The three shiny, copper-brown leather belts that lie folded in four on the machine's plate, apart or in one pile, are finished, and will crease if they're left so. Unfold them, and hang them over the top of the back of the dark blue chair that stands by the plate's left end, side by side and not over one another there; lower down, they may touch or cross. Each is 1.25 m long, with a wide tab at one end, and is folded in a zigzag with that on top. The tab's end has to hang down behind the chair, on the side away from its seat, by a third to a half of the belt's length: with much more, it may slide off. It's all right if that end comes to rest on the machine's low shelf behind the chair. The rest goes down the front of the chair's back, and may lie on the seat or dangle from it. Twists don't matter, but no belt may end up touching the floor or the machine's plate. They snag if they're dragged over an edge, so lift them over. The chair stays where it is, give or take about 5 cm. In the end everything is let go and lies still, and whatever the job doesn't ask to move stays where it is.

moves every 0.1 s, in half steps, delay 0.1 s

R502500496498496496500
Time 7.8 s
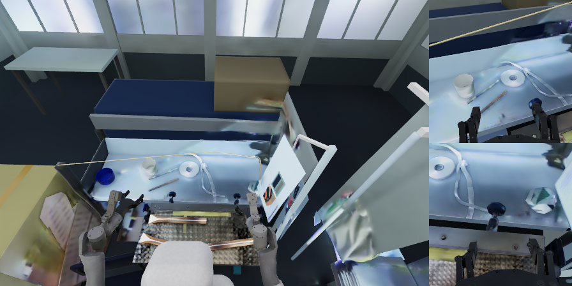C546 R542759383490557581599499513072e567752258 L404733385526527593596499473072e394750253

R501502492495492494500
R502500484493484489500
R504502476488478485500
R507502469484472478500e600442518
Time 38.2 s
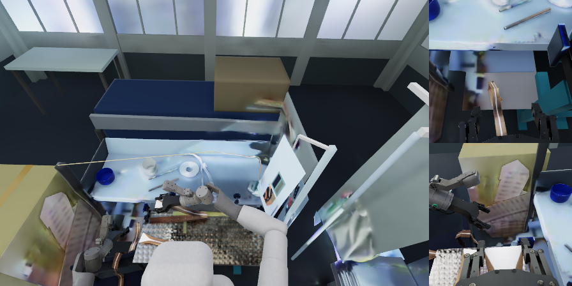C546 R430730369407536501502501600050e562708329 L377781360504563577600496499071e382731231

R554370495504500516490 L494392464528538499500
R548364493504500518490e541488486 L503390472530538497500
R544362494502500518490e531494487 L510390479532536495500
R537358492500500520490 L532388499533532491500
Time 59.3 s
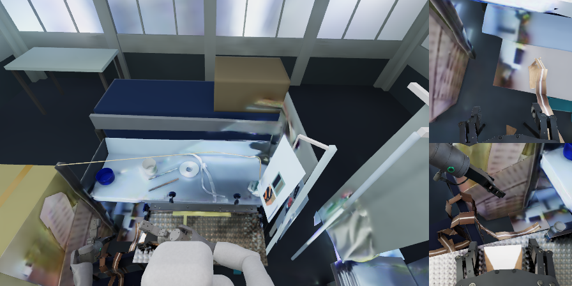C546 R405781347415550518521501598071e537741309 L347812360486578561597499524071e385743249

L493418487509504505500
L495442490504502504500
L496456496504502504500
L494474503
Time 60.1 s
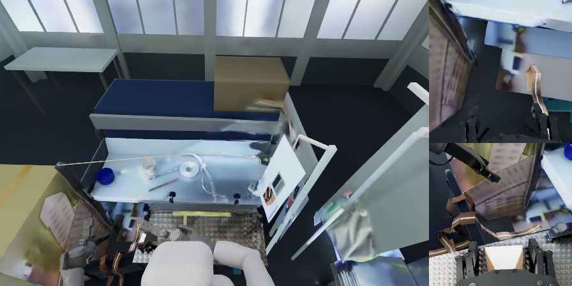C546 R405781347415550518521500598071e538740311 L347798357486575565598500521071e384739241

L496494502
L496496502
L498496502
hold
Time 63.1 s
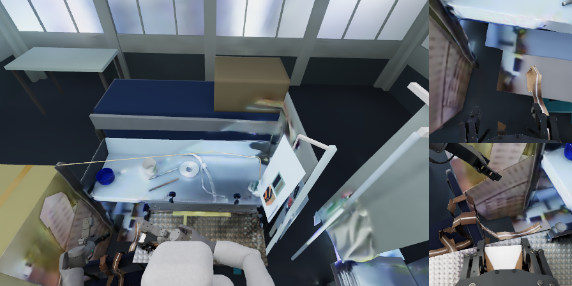C546 R405779346415550518521500598050e539739311 L346797357486574565598500521071e383739241

R516424500503500506490
R528404501503498508490 L504490498502504500500
R536392502503498510490 L508480497506508497500
R547392503503498510490 L513460493512514499500
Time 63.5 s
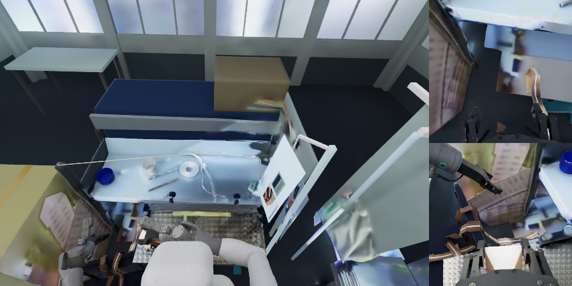C546 R409763346413546517520500598050e545738312 L347795358488573567598499519071e383738239

R548392501503496512490 L517446490514520499500
R552390501503496512490 L525426485520530498500
R556388500503496512490 L526410483524534498500
R558384500503494512490 L528402477524536500500
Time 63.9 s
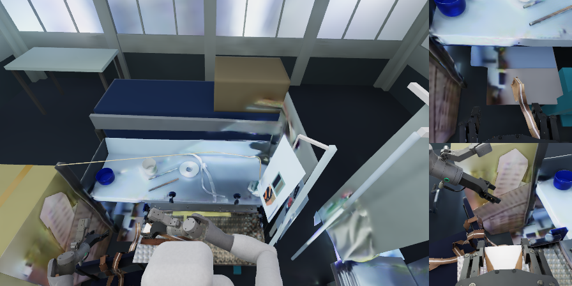C546 R420742345409539515517501599050e555734314 L352781356503563577600496500071e381731233

R559382502503494512490 L530396479526540499500
R559376502505496514490 L538394480528540497500
R559374502505496514490 L541396484530536495500
R554368501504496516490 L558398494531534491500
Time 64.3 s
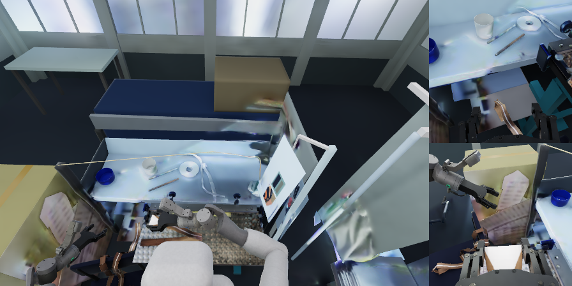C546 R432718344406531511512501599050e564729315 L361758353529546584595496470071e379725227

R550362501504498518490e513484507 L575400503531530489500
R542358500504498520490e501484512 L592406513531526487500
R536356500504496522490 L602414520529522485500
R534356499504496522490 L609422525526520483500
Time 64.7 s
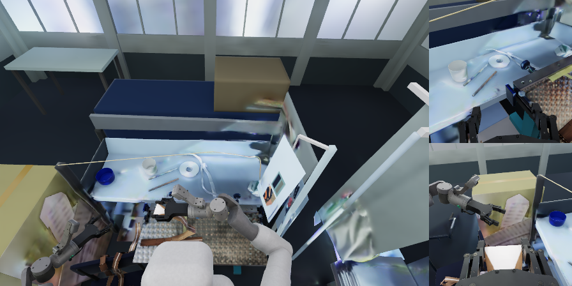C546 R441690344402518509509501600050e567725317 L378738355549523584586498450071e380727227

R534356501504498520490 L613426527528520481500
R534354503504498520490 L615426525528520479500
R536352500502498522490 L615424525526520479500
R536354500502498522490e497444530 L612420515524522480500
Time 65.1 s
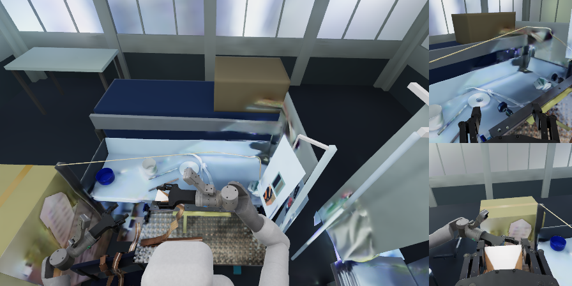C546 R448662343400504506506501600050e564719322 L401722360562500578578497438071e383733232

R536354498504498522490e505434530 L611416503524526480500
R537356504504500520490 L603414488522532478500
R536354500502498522490 L598410476522536478500e503528550
R534360497504498522490 L587414463518536480500e501522548
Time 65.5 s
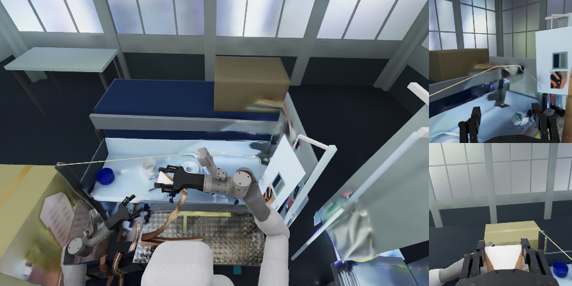C546 R455633343401489504504501600050e563707328 L423704359575477562563497423071e383738240

R534364497504498520490e502426518 L578416452514538481500
R528384497502498516490e511428511 L562432456511534485500
R524406502501500512490 L549444465509528487500
R514436501501500508490 L534462477507518491500
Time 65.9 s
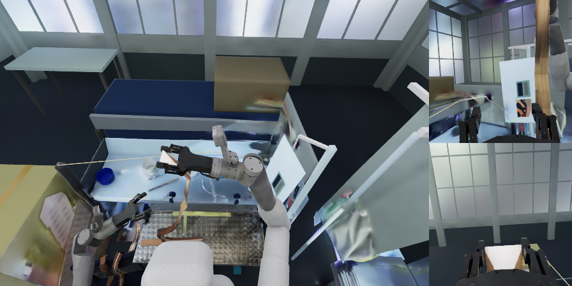C546 R461608342403476502502500600050e562695332 L437689351584461539542498409071e382741249

R512454499503500508490 L524474483506512495500
R506476497 L513488491502508498500
R502490500e510490497 L506498495
Re512492497
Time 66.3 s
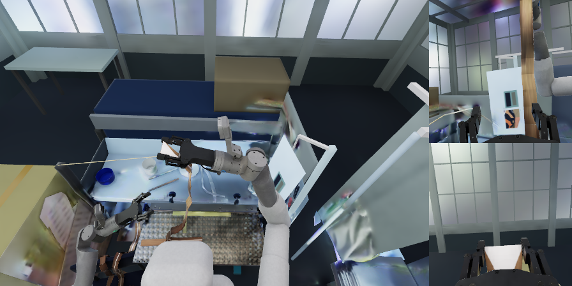C546 R463600342404472501502499600050e561691333 L441684348585458531534500406071e381741252

hold
hold
hold
hold
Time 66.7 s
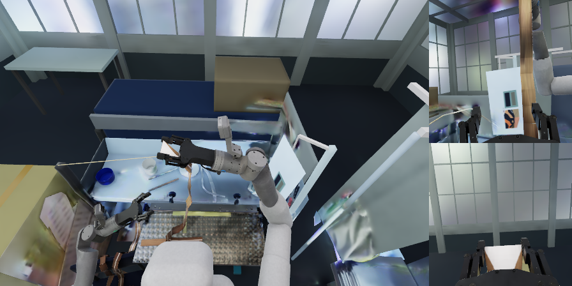C546 R463600342404472502502499600050e562690332 L441684348585458531534500406071e381741253

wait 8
L510496499500504498500
L522492500500508496500
L544484498501516494500
L562478496503522492500
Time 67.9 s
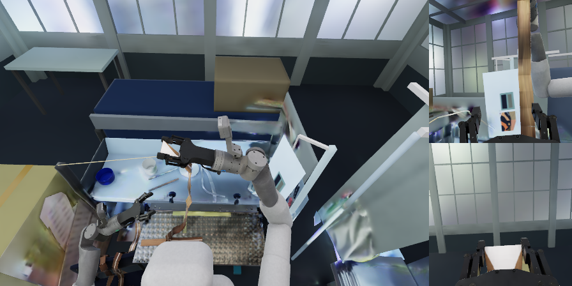C546 R463600342404472501502499600050e562690332 L444683347585456527530499405071e381742255

L572474495503526492500
L576472494503528492500
L574472495503528492500
L572472495503526490500
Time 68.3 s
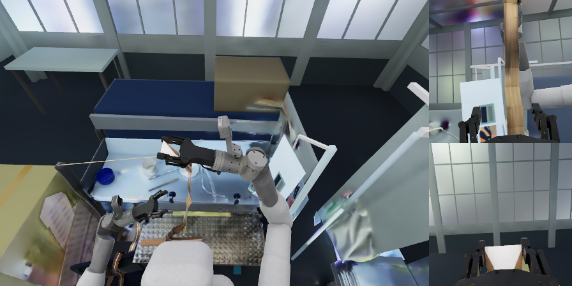C546 R463600342404472501502499600050e562690332 L459679346586450511511499401071e383743268

L568476495501520492500
L564482496501516494500
L556486494502512496500
L552490495502508498500
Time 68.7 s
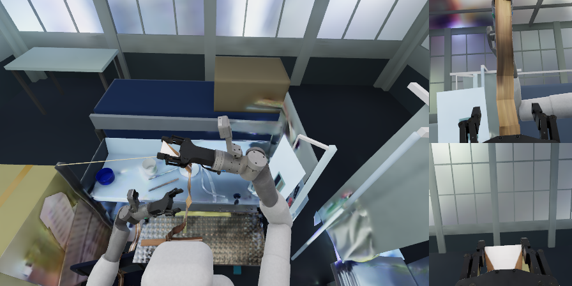C546 R463600342404472501502499600050e562690332 L472675346584446499498499400071e388746280

L542494494
L534496495
L518496496
L506496497
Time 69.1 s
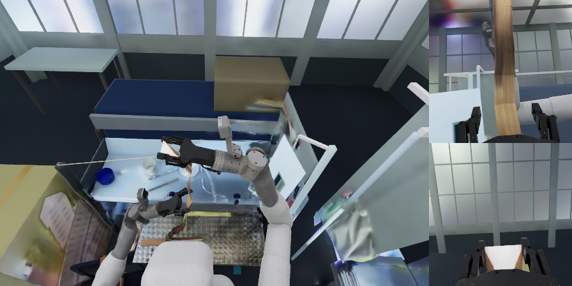C546 R463600342404472501502499600050e562690332 L480674345584446496495499400071e392747284

L500496498
hold
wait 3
L508498503500500500460
L517498504500500500460
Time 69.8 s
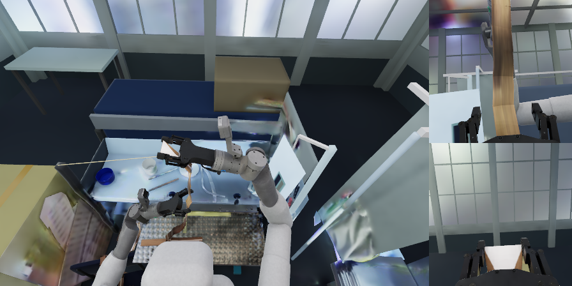C546 R463600342404472501502499600050e562690332 L480674345584445496495500400066e392747284

L512500503500500500460
L504502502500500500460
L500502502500500500470
L500502502500500500470
